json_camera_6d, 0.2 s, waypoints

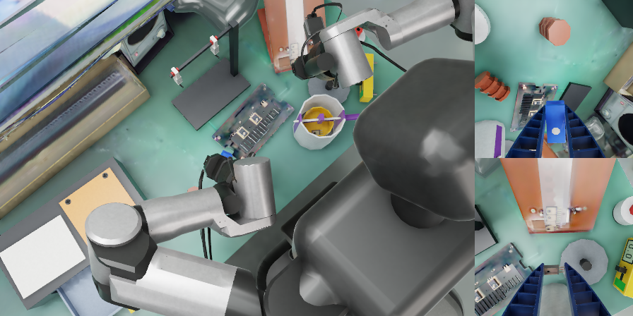R 183 -228 1145, -9 -12 99, 97 -22 7, 28. L -38 21 1055, -26 -16 95, -88 -37 -30, 24. Camera 1202, 0 -19 -98
{"right": {"position": [0.183, -0.228, 1.145], "rotation": [-0.207, -0.969, -0.134, 0.974, -0.217, 0.067], "gripper": 0.028}, "left": {"position": [-0.038, 0.021, 1.055], "rotation": [-0.398, 0.916, 0.040, -0.879, -0.369, -0.304], "gripper": 0.024}}

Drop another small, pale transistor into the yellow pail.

{"right": {"position": [0.179, -0.207, 1.094], "rotation": [-0.200, -0.980, -0.015, 0.977, -0.201, 0.077], "gripper": 0.021}, "left": {"position": [-0.038, 0.020, 1.055], "rotation": [-0.398, 0.916, 0.040, -0.878, -0.368, -0.305], "gripper": 0.000}}
